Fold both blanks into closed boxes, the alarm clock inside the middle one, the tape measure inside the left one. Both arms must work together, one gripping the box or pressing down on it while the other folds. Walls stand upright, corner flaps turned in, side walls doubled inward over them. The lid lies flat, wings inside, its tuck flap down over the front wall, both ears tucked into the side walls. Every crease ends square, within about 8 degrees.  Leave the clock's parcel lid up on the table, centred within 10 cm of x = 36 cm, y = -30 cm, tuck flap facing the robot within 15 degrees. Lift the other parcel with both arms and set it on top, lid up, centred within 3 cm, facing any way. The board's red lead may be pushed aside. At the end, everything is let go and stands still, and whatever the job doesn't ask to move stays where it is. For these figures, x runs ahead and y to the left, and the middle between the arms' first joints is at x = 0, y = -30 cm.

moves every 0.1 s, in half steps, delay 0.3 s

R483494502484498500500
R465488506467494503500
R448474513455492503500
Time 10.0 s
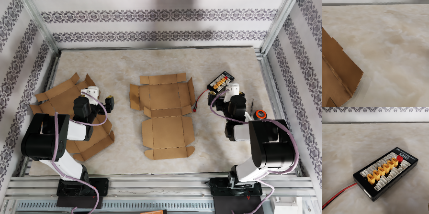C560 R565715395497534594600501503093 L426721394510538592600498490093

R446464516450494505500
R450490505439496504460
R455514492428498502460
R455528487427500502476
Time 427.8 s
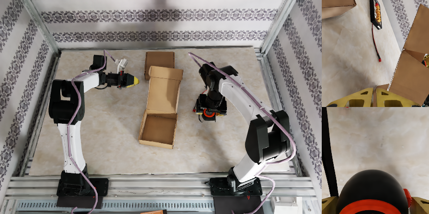C560 R543708362500600499600500491060 L470711407596526508527412460000

R435498481496498498500
R418498479
R436498479
R440498481499498497500
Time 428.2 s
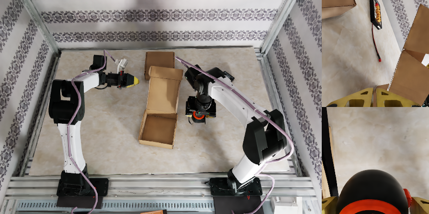C560 R533707360499600500600501493060 L470711407596526508527412460000

R436498479499498497500
R420498480499496497500
R438500480
R442500481499498497500
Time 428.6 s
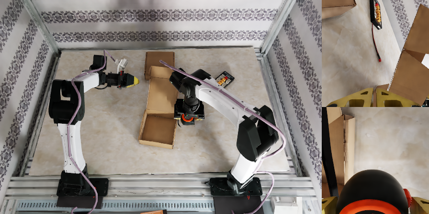C560 R522707357499600499600501496060 L470711407596526508527412460000

R441500480499498497500
R427500479
R440500477
R452500479497496496500
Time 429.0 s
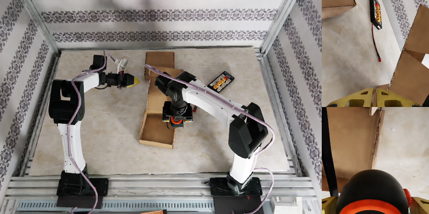C560 R511707355499600499600501499060 L470711407596526508527412460000

R461500484
R460500485
R463502480
R470500479498496495500
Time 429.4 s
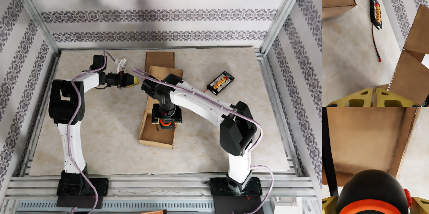C560 R500708353498600499600502501060 L470711407596526508527412460000

R477500483
R481500485
R485500485
R498500487
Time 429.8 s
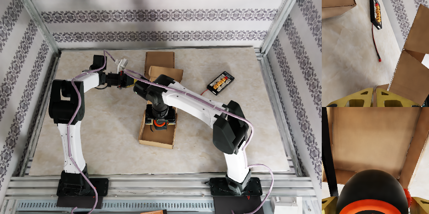C560 R494708352498600499600502502060 L470711407596526508527412460000

R509500491
R514502494498500495500
R513502493
R512502490
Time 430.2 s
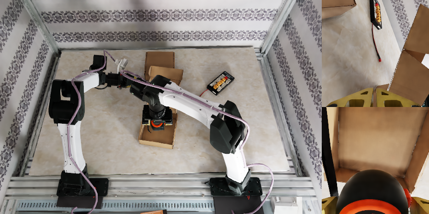C560 R492708352499600499600501502060 L470711407596526508527412460000

R512502490
R512502490
R512502490
R510502490
R510502490
R508500493
R508498498
R504496500
R502496501
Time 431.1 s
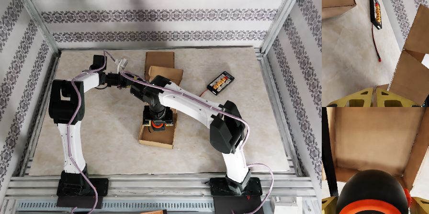C560 R493708351500600498600500502060 L470711407596526508527412460000

R502496501
R501496503
R501496503
R501496503
R499496502
R499496502
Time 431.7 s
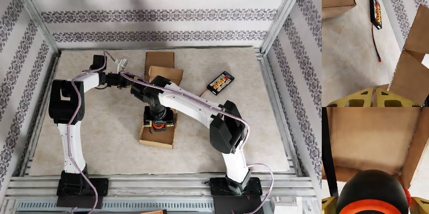C560 R494709350501600498600499502060 L470711407596526508527412460000

R500496500
R500496500
R500496500
R500496500
R500496500
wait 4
